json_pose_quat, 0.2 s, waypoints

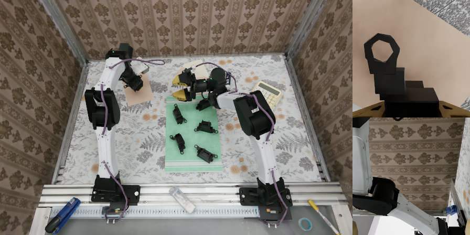R 405 60 182, -17 98 6, -5 6 -100, 78. L 510 268 69, 18 -9 -98, -65 -76 -4, 30. Camera -146 -2 943, 47 6 -88, 3 -100 -5
{"right": {"position": [0.405, 0.060, 0.182], "rotation": [0.725, -0.683, -0.048, 0.076], "gripper": 0.078}, "left": {"position": [0.510, 0.268, 0.069], "rotation": [0.014, 0.934, -0.344, 0.100], "gripper": 0.030}}

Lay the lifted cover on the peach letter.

{"right": {"rotation": [0.724, -0.684, -0.047, 0.077]}, "left": {"position": [0.494, 0.266, 0.052], "rotation": [0.024, 0.939, -0.336, 0.063], "gripper": 0.000}}
